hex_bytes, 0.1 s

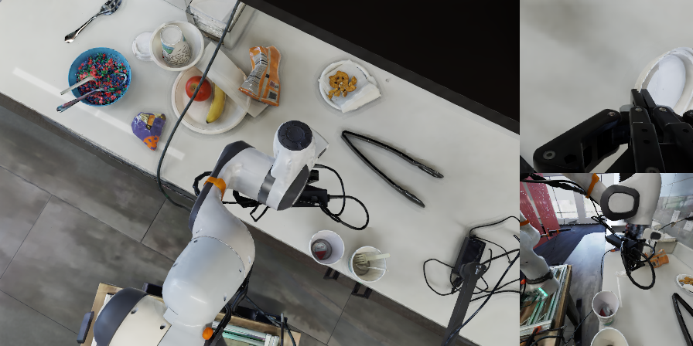R 92 1290 230, 6 99 -11, -100 6 0, 4. Camera 1392, 1 98 20, 100 -1 0

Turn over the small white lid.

8168107E396480982BFF2
